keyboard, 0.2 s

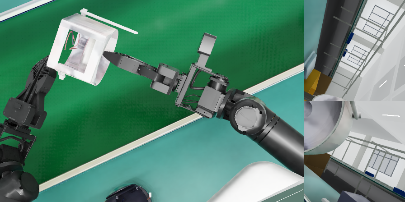R -98 797 320, -92 -8 37, 9 91 41, 4. L -241 838 323, 39 -12 91, 80 -44 -40, 0. Camera 1055, 0 97 26, 100 0 0

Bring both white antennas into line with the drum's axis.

R> s1 x4 L> d41 f16 s10
